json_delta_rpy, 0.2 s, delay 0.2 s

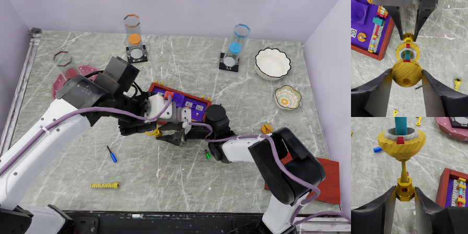R 287 28 80, 1 99 -12, 100 0 8, 26. L 274 72 203, 10 -56 -82, -99 -5 -9, 43. Camera 11 12 851, 40 -4 -92, 1 -100 5

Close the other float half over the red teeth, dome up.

{"right": {"grip": 0.12}, "left": {"position": {"x": -0.1, "y": -0.1, "z": -0.1}, "rotation": {"roll": 0.2, "pitch": -0.1, "yaw": 0.3}, "grip": 0.32}}
